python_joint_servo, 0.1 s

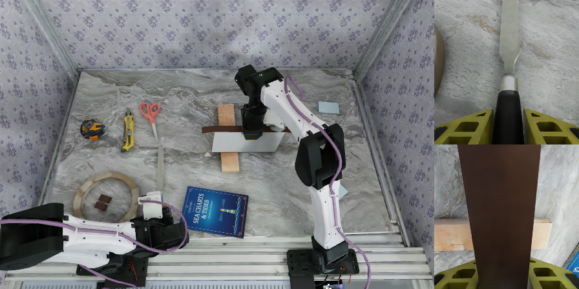R joints 25 125 116 -80 -6 113, 378 -101 127, -3 9 -100, -100 -5 2, 22. L joints -78 69 13 -21 -48 -79, 157 182 27, 76 3 -65, 11 -99 8, 21. Camera -144 3 971, 49 0 -87, 0 -100 0
right.servo_j([0.442, 2.177, 2.029, -1.396, -0.096, 1.976])
right.gripper.move(0.022)
left.servo_j([-1.364, 1.211, 0.235, -0.366, -0.841, -1.374])
left.gripper.move(0.021)

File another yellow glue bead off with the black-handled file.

right.servo_j([0.445, 2.179, 2.100, -1.464, -0.088, 1.987])
right.gripper.move(0.000)
left.servo_j([-1.380, 1.278, 0.223, -0.386, -0.891, -1.409])
left.gripper.move(0.000)
